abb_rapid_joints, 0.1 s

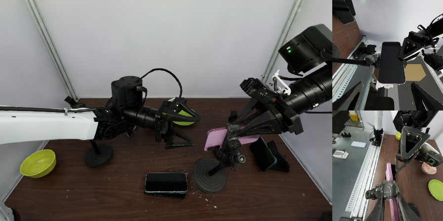R joints 34 74 91 -77 -42 -53, 156 -159 334, -6 77 -64, 99 13 7, 22. L joints -52 102 72 24 58 -82, 187 -61 292, -34 -94 -5, -5 -4 100, 87. Camera -88 6 583, 77 0 -63, 0 -100 0
T_ROB_R: MoveAbsJ [34.2,73.8,91.3,-76.7,-42.1,-53.2], vmax, fine, tool0;
T_ROB_R: g_MoveTo 22.4;
T_ROB_L: MoveAbsJ [-51.7,101.5,71.7,23.8,58.2,-82.4], vmax, fine, tool0;
T_ROB_L: g_MoveTo 87.2;

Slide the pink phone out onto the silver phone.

T_ROB_R: MoveAbsJ [34.3,74.1,91.2,-76.9,-41.8,-53.0], vmax, fine, tool0;
T_ROB_R: g_MoveTo 0.0;
T_ROB_L: g_MoveTo 88.3;
